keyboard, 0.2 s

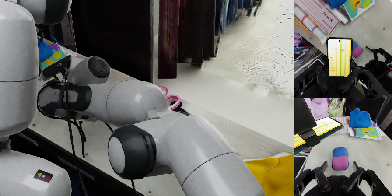R -318 880 1019, -54 72 44, 64 1 77, 90. L -406 796 990, 0 100 -1, 100 0 9, 81. Camera 898, 0 65 76, 100 0 0

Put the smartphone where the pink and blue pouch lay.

R> d11 r18 s3 L> d3 r1 s2 q3 x40
